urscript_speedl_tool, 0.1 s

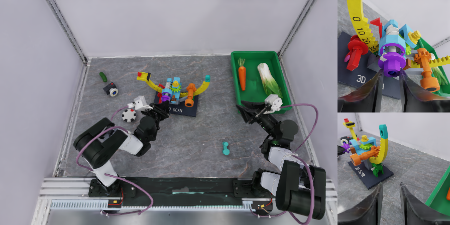R 262 746 441, -63 -15 76, 77 0 64, 24. L -55 820 501, 18 2 98, 70 -70 -12, 24. Camera 948, -4 88 48, 100 4 0

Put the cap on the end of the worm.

speedl(in_tool([0.000, 0.000, 0.000, 0.00, 0.00, 0.00]), a=5) # right
rq_move(178) # right
speedl(in_tool([0.002, 0.002, 0.018, 0.00, 0.00, 0.00]), a=5) # left
rq_move(232) # left
